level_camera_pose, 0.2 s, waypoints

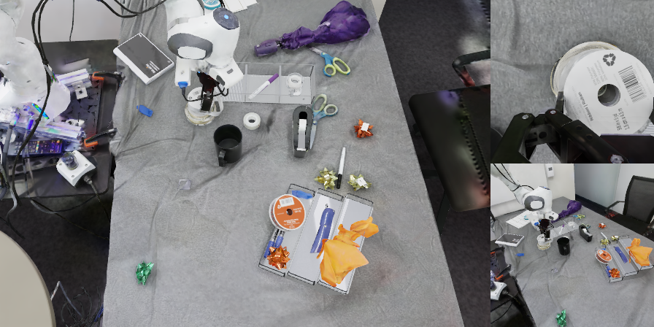R -134 1101 791, -25 97 -1, 1 2 100, 80. Camera 1161, 0 89 46, 100 0 0
R467775448475597499501502600080

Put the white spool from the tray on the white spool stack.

R466778446474597499501502600070
